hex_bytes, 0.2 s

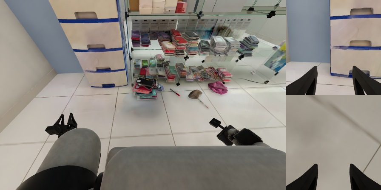R 486 627 246, 19 93 31, 77 -34 54, 39. L -441 504 318, -19 -34 92, 98 0 21, 44. Base. Camera 727, 0 72 69, 100 0 0

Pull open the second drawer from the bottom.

8008008008008008008F580080080080080080080987D8067F4
